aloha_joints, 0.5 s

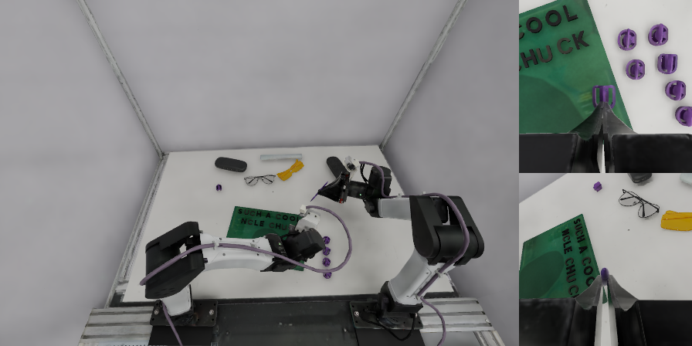R joints -1 101 44 39 -69 2, 376 -157 139, 37 92 -11, 86 -39 -32, 6. L joints -72 100 58 -8 -31 -33, 197 -64 80, 66 -36 -66, -47 -88 1, 1. Camera -115 52 825, 64 3 -76, 1 -100 -3
[-1.261, 1.739, 1.019, -0.132, -0.534, -0.568, 0.01, -0.021, 1.768, 0.771, 0.682, -1.208, 0.040, 0.07]

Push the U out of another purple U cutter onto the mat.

[-1.381, 1.876, 1.146, -0.111, -0.586, -0.612, 0.00, -0.026, 1.766, 0.769, 0.673, -1.211, 0.036, 0.00]
